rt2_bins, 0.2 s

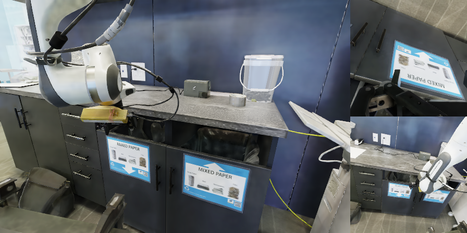R 581 120 -64, 33 7 -94, -20 98 0, 88. Camera 14 -229 226, 93 20 -32, 22 -98 2

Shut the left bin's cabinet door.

1 128 128 128 128 128 128 0
